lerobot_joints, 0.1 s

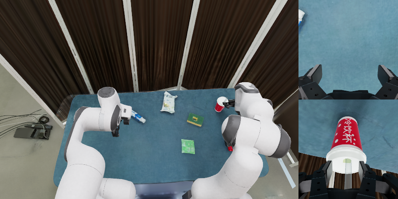R joints -15 20 -9 -120 72 147 25, 617 -460 148, 57 28 -77, -45 89 -1, 42. L joints -1 -40 1 -154 0 112 45, 325 247 297, -2 -1 -100, -100 1 2, 85. Camera -95 50 1224, 55 3 -83, 4 -100 -1
{"right_j1.pos": -14.7, "right_j2.pos": 20.2, "right_j3.pos": -9.2, "right_j4.pos": -119.8, "right_j5.pos": 72.2, "right_j6.pos": 146.9, "right_j7.pos": 24.7, "right_grip.pos": 49, "left_j1.pos": -0.9, "left_j2.pos": -40.5, "left_j3.pos": 0.6, "left_j4.pos": -153.5, "left_j5.pos": 0.0, "left_j6.pos": 111.7, "left_j7.pos": 45.2, "left_grip.pos": 100}

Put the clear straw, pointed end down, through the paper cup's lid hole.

{"right_j1.pos": -14.6, "right_j2.pos": 16.0, "right_j3.pos": -10.4, "right_j4.pos": -122.0, "right_j5.pos": 68.5, "right_j6.pos": 145.6, "right_j7.pos": 27.9, "right_grip.pos": 59, "left_j1.pos": -0.9, "left_j2.pos": -40.5, "left_j3.pos": 0.6, "left_j4.pos": -153.5, "left_j5.pos": 0.0, "left_j6.pos": 111.7, "left_j7.pos": 45.2, "left_grip.pos": 100}
